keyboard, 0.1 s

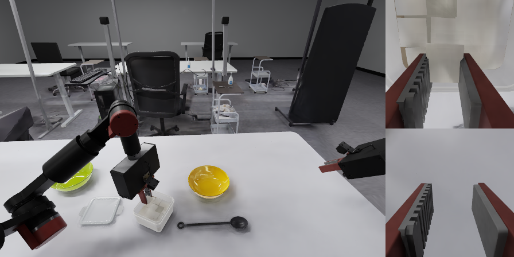R 405 377 420, -37 76 54, 82 0 57, 26. L -146 475 389, 8 100 -4, -40 0 -92, 16. Base. Camera 541, 0 50 86, 100 0 0

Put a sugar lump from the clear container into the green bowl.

R> x1 L> a4 r13 w1 q3 l1 x5
